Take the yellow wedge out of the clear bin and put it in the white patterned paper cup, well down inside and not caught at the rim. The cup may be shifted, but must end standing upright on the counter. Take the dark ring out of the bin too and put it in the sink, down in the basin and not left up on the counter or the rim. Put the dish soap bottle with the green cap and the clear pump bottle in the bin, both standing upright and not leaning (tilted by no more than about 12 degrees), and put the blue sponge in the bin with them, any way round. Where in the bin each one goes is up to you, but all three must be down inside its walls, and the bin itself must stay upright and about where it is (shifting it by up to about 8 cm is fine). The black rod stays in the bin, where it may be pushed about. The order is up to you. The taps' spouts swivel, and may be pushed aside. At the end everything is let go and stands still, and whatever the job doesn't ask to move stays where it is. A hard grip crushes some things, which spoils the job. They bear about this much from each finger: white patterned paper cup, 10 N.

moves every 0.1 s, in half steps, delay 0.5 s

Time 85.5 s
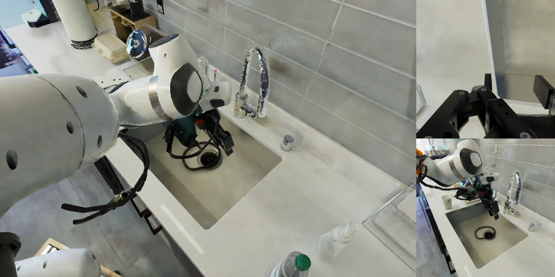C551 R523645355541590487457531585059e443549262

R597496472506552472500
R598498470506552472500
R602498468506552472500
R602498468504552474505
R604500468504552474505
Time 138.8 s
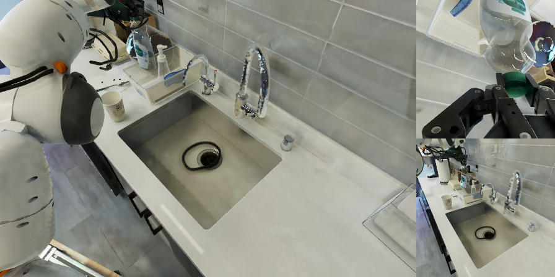C551 R439604479516581556404500526029e433572324

hold
R500522500
R500546500
R500576498
R504598496
R510604493
R512604491
R511592489
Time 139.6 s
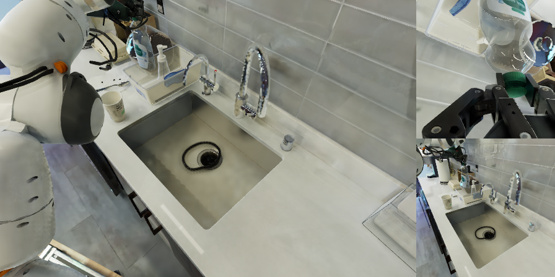C551 R438605480515581557403500525029e433572324

R511578489
R511564489
R511544489
R512536491
R512530491
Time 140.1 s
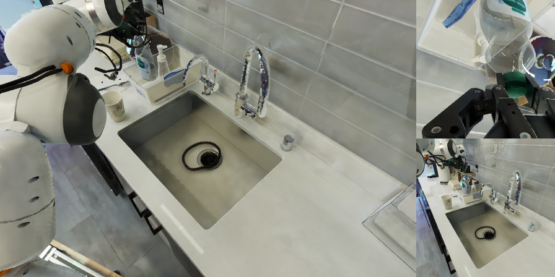C551 R437622480515581557403501524029e434573325

R512530491
R512530493
R512528493
R512526493
R512526493
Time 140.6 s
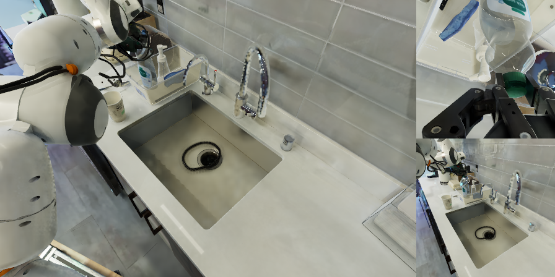C551 R437631480515581557403501524029e434573325

R512524495
R512518495
R512514495
R512510495
R512508493
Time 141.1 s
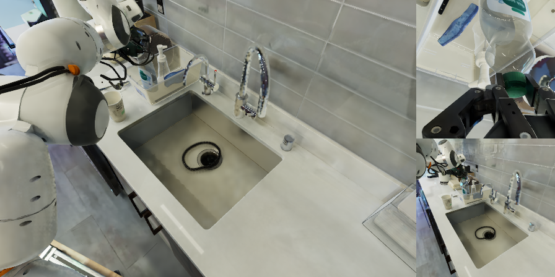C551 R437635480515581557403501524029e435574325

R512508493
R512508493
R512508493
R508504494
R504500494
R500496496
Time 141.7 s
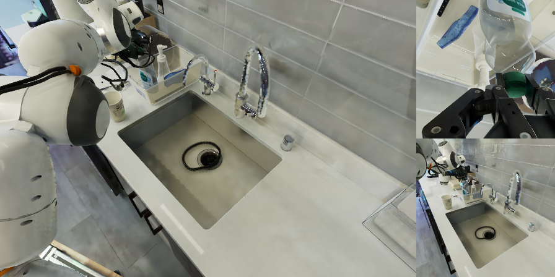C551 R437636480515581557403501524029e435574326

R498494496
R498494496
R498496496
R498498496
hold
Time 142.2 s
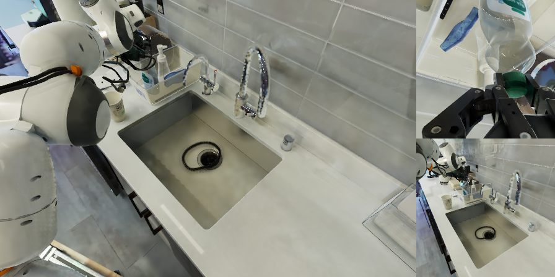C551 R439638480515581557404500526029e435574326

hold
hold
hold
hold
hold
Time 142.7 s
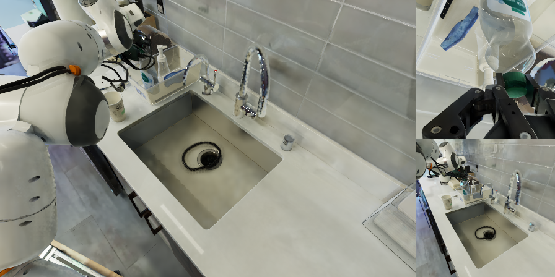C551 R439637479516581557404500526029e435574325

R500500500500500500526
R502500500500500500526
R502500500500500500526
R502502500500500500519
R502506500498500500510
R502510500
R500510500
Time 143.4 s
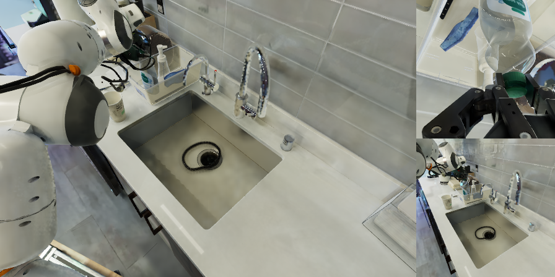C551 R438637479515581557404500526036e435573325

R500510500
R500508500
R500506502
R500504502
hold
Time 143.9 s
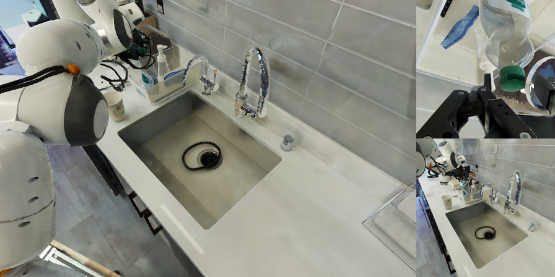C551 R439636479516581557404500526055e435573325

hold
hold
R500498504
R500498504
R498498504
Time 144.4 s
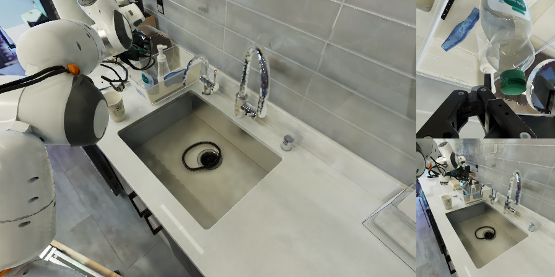C551 R439637479516581557404500526055e435573325

R498498504
R498498504
hold
hold
hold
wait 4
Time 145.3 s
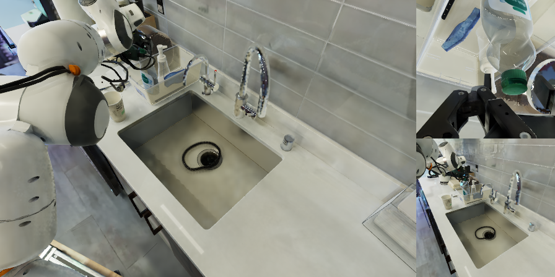C551 R439637479516581557404500527055e435573325

R497486484
R492470470
R485444443
R481420415
R480408391
R481406375
R487424383
R492446394
R499476420
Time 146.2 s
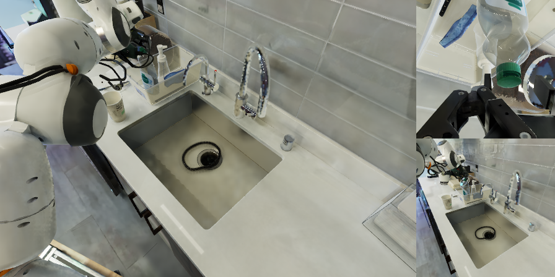C551 R436630477515580558403499526055e434569320

R505498444
R508510459
R508514469
R508512473
R507506476
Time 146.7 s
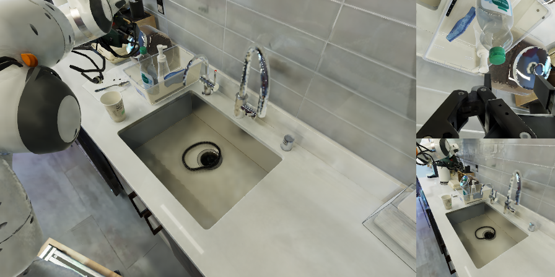C551 R432615464515580558404499527055e431560310

R505502480
R501500486
R500500492
hold
R498502504
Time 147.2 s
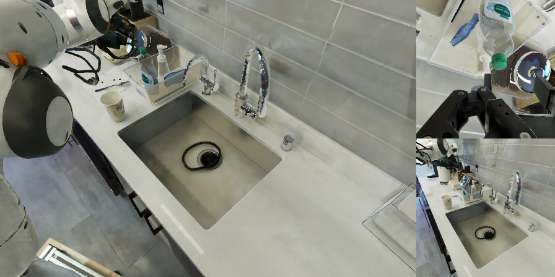C551 R433616461516581556404500527055e431558306

R500500506
R500500506
R500500506
R500500506
R500500506
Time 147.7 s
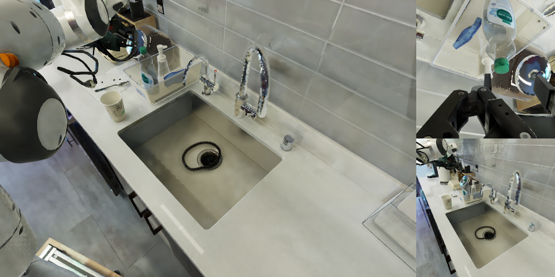C551 R433616458516581556404500526055e431557304

R500500506
R500500506
R500500506
R500500506
R500500506
R500500506
R500500506
R500500506
R498500504
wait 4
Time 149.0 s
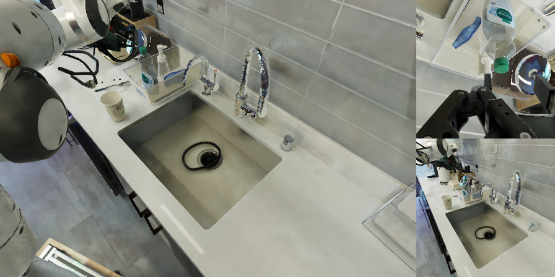C551 R433616459516581557404500526055e431557304

hold
hold
hold
hold
hold
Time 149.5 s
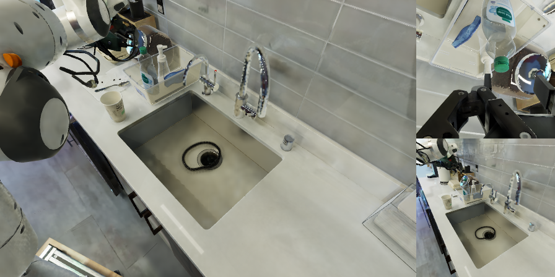C551 R433616460515581557404500526055e431557305

hold
hold
hold
hold
hold
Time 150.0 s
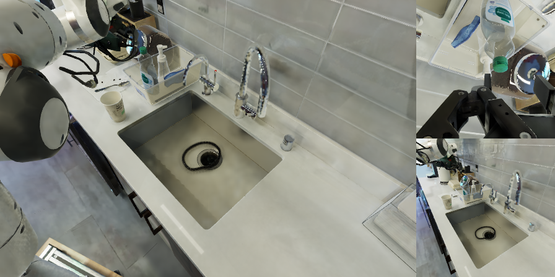C551 R433616460515581557403500526055e431557305

done
